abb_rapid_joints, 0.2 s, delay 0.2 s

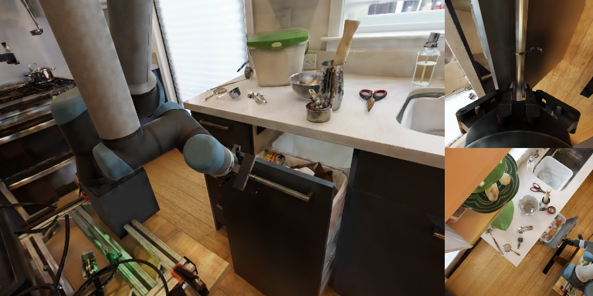R joints -274 -58 150 -153 -51 -22, 277 -224 -70, 65 34 -68, -72 0 -70, 20. Camera -165 -643 369, 60 62 -51, 65 -74 -13
MoveAbsJ [-273.5,-57.7,149.8,-152.6,-50.8,-22.2], vmax, fine, tool0;
g_MoveTo 20.2;

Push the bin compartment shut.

MoveAbsJ [-269.0,-56.1,148.8,-156.4,-48.0,-17.4], vmax, fine, tool0;
g_MoveTo 20.1;
